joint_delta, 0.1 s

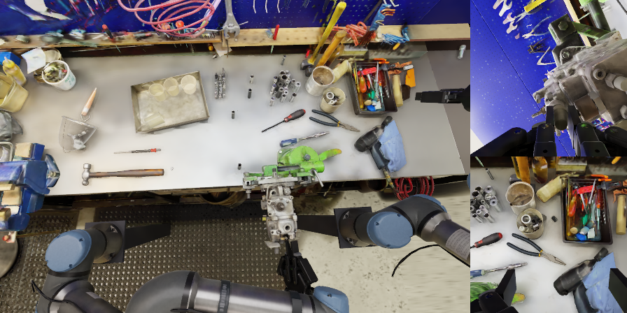R joints -72 -53 -112 -76 82 14, 371 -574 424, 51 2 -86, 3 -100 -1, 88. L joints -192 -145 -35 -187 167 -69, -13 -160 314, 100 3 3, 1 47 -88, 15. Camera 74 10 985, 25 -4 -97, -6 -100 2

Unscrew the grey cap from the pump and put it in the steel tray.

L492500500518498514485
